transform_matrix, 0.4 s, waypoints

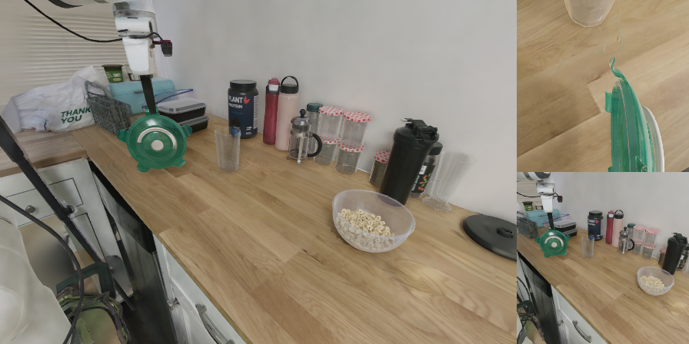R 367 295 222, -5 -9 -99, -48 -87 11, 9. Camera 83 -343 394, 65 58 -49, 68 -74 3
matrix: 0.876 -0.479 -0.051 0.367 -0.482 -0.871 -0.094 0.295 0.000 0.108 -0.994 0.222; gripper: 0.009

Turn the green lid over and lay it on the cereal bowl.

matrix: 0.925 -0.372 -0.072 0.410 -0.379 -0.911 -0.164 0.222 -0.004 0.179 -0.984 0.265; gripper: 0.000
